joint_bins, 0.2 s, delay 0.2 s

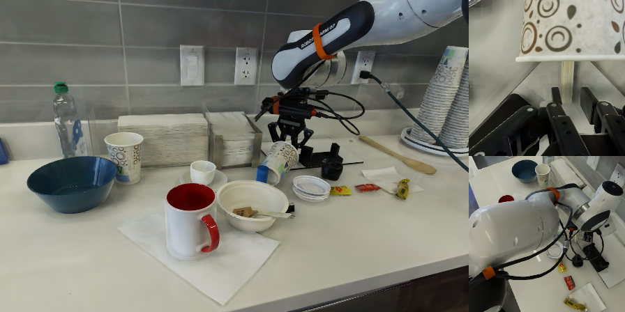R joints -10 49 -4 -75 4 123 54, 718 -163 32, -4 3 -100, 93 37 -2, 27. Camera 219 495 407, 67 -60 -44, -64 -76 7

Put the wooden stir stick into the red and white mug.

128 128 128 128 128 128 128 80
